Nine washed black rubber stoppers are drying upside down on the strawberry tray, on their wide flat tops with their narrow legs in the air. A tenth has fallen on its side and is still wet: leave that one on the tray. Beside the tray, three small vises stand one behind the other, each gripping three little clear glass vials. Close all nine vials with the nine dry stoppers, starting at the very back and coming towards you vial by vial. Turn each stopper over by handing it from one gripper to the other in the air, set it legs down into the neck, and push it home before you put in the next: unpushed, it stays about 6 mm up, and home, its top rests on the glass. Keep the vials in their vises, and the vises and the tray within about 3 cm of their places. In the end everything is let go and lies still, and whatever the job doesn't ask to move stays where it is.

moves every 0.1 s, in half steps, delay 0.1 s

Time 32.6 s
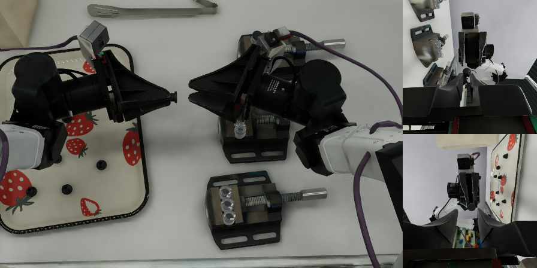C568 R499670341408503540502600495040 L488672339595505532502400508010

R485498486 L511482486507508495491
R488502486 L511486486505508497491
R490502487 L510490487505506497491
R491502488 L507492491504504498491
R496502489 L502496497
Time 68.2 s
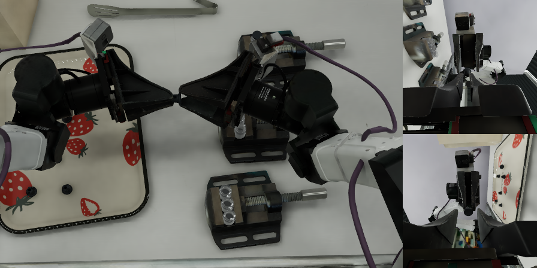C568 R496669338409502542500600497040 L490670338596501529500400504010

R506502499
R506500499
R504500498
R506500499
R504500498
R503500500
hold
R504500498
R506500499
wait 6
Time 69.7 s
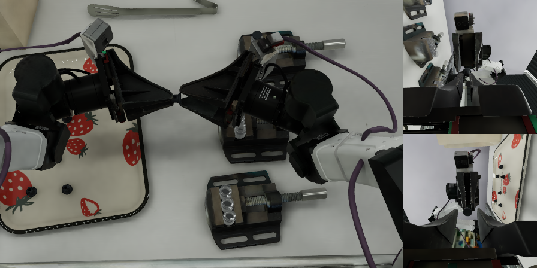C568 R496670338409502542500600497040 L490670338596501529500400504010

R501500498500500500461
R501500498500500500461
R501500498500500500474
R500500497502500501485
R500500497500500500485
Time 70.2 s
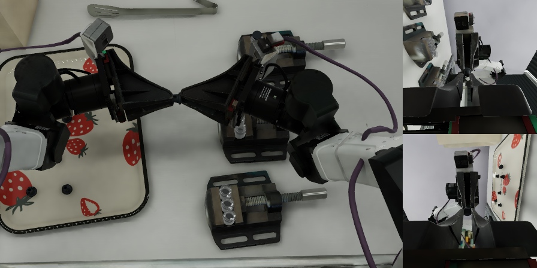C568 R496670338409502541501600497017 L490670337596501529500400504010

R500500497500500500485
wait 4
L500500500501500498516
L500500500501500498516
L500500500501500498515
hold
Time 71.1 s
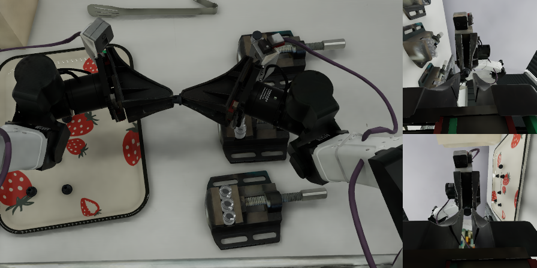C568 R496670338409502541501600497016 L490669337596501529500400503024

hold
hold
L500504500
L500506500
L500506500
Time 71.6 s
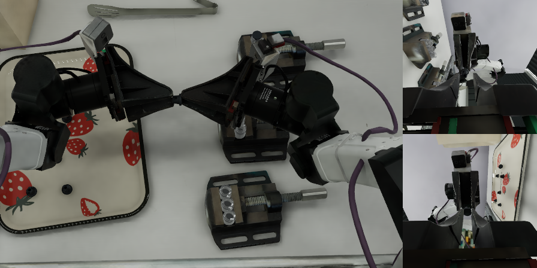C568 R496670338409502541501600497016 L490669337596500529499400502025

R504498501 L492506501
R509498502 L484506500
R512498501503500490490 L474510497499500512500
R516500502504498478490 L467512494500500523500
R522504502507496462490 L451518487503500538500
